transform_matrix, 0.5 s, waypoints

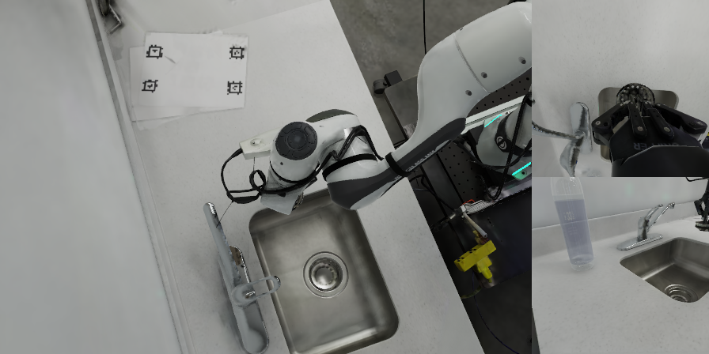R 609 -67 74, 2 0 -100, -100 0 -2, 13. Camera 762 191 1193, -11 -27 -96, -93 38 0
matrix: -0.001 -1.000 0.018 0.609 -1.000 0.001 0.000 -0.067 0.000 -0.018 -1.000 0.074; gripper: 0.013

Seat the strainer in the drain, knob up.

matrix: 0.000 -1.000 0.011 0.572 -1.000 0.000 -0.004 0.077 0.004 -0.011 -1.000 0.059; gripper: 0.000
